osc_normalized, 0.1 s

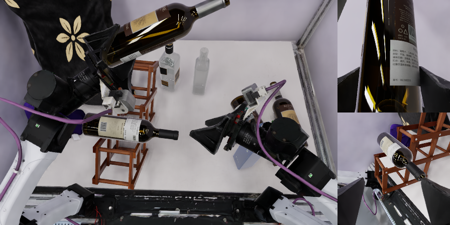R 156 -74 363, 55 83 -11, 61 -49 -62, 84. L 284 108 524, 56 -79 24, -6 -33 -94, 74. Camera -120 -7 981, 45 3 -89, 2 -100 -2

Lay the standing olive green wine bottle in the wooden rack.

[0.018, -0.031, 0.049, -0.058, -0.085, 0.029, -0.99, 0.014, -0.033, -0.030, 0.044, 0.032, -0.025, 0.22]
